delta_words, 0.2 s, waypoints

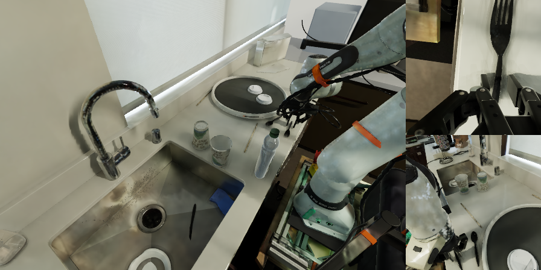R 447 633 755, 1 100 1, -86 0 50, 28. Camera 824, 0 68 73, 100 0 0

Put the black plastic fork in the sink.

R left 1 down 5 near 1 tipaway 0 close 1
